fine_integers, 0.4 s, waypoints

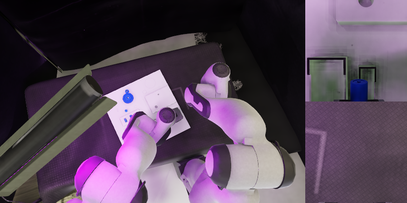R 394 -413 147, 0 0 -100, 13 -99 0, 30. L 303 -163 50, -1 0 -100, 13 -99 0, 14. Camera 194 -61 1257, 20 -7 -98, -32 -95 0
39384,-41285,14724,-31305,-2082,69,2954,30323,-16321,4999,-31312,-2007,130,1374

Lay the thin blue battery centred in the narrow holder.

39365,-41263,14732,-31293,-2078,57,3111,30942,-17129,4287,-31344,-2013,110,0
